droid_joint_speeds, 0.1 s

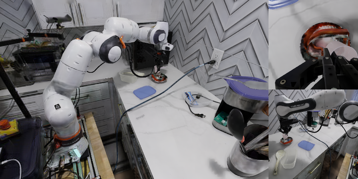R joints 9 35 12 -70 -8 106 29, 701 212 107, 1 -1 -100, 14 99 -1, 6. Camera 114 -558 577, 36 74 -57, 90 -44 -1

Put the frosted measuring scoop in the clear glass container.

[0.08, -0.37, 0.03, -0.51, 0.04, 0.15, 0.41, 1.00]
